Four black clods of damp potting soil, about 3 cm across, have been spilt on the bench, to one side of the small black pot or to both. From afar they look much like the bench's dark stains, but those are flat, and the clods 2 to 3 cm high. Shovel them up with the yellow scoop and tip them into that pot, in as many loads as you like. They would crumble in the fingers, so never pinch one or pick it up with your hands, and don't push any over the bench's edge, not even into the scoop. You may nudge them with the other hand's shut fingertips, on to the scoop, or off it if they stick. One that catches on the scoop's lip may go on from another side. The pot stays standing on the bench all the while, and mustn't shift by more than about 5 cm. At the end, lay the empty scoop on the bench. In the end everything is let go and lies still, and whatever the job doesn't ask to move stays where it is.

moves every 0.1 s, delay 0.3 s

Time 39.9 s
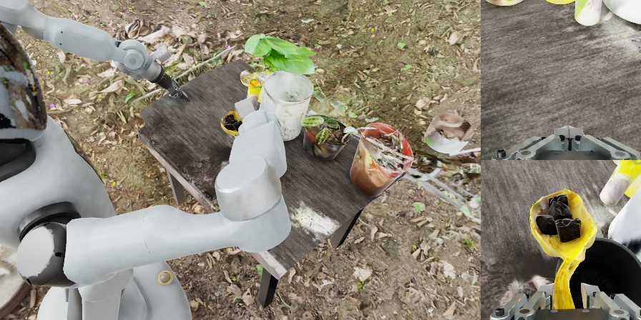C554 R507722432493581558592483536028e505617309 L451743496550584519538498408000e334636470

R536494483501496499490 L486488500500504499500
R534497483500497499490 L487488500500503499500e479510490
R533501484500497499490 L488487501500503498500
R532506483500496499490 L487489499500504499500
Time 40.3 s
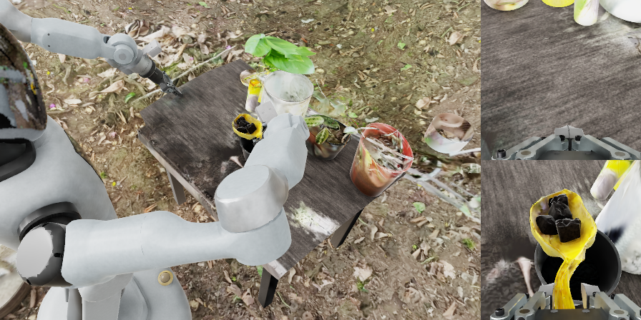C554 R519719425489581558589482542028e505616305 L444738497552584517533498406000e325639466

R532509483500497499490 L488489501500503499500
R521506490 L495492500
R516506492500499500490 L499497500500501498500
R508504495
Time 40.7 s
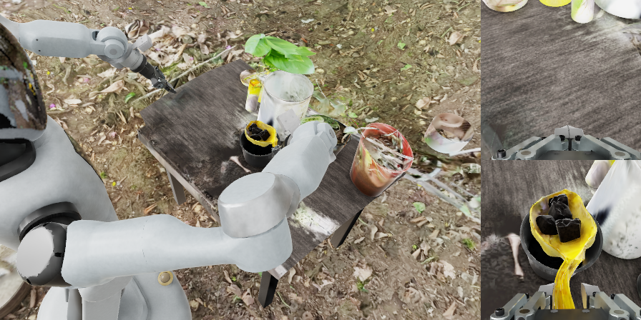C554 R531719418487581557586481547028e506618303 L438734498554583514528498404000e316645462

R506503498
L501498500
L501498500
hold
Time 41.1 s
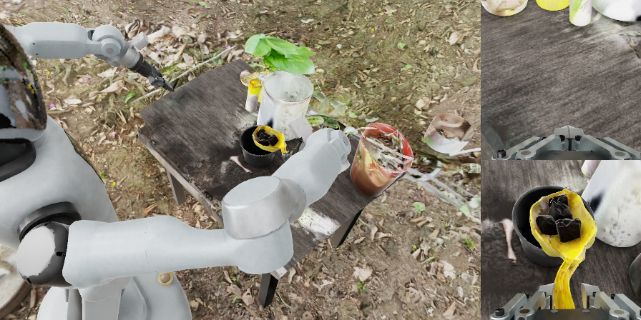C554 R537721416486581557585481548028e506620303 L437733498556582514527498404000e313649460

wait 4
R508503494499499496490
R517505488497497493490
R513500490495498490490
R506492497494499487490
R492487504493499485490
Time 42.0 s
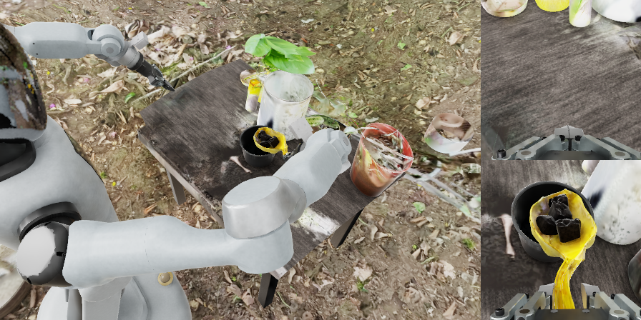C554 R539722414488582555584478550028e506619304 L438733498556582514527498404000e313649460

R486486506493499485490
R483488506493499486490
R486491505494499488490
R488494504495499490490
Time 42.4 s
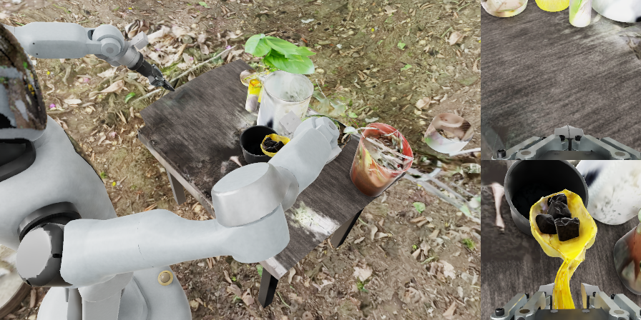C554 R541720413504588548578468553028e503612305 L438733498556582514527498404000e313649460

R494497501497500494490
R495498501498500496490
R497497501498500495490
R494496503497500494490
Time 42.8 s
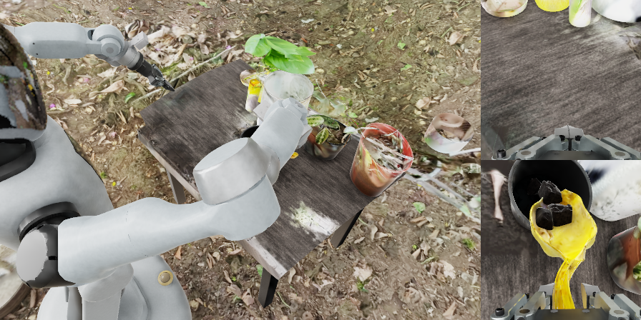C554 R536717415517590541572460557028e499604310 L438733498556582514527498404000e313649460

R494496503497500494490
R493496503497499494490
R495497502498500495490
R497498501
